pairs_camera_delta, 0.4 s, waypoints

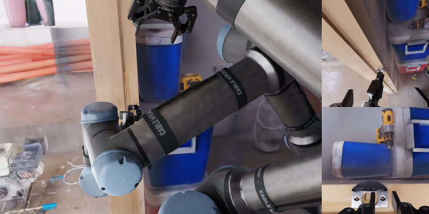R -85 46 879, 16 -36 92, 3 93 36, 28. L -16 -170 693, -29 53 80, 96 16 24, 88. Camera 455, -2 -92 -38

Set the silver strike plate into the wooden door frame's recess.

R: position x=-8 y=+17 z=-43 rotation rx=+0.0 ry=+0.0 rz=+0.1 grip=+23 | L: position x=+0 y=+0 z=+0
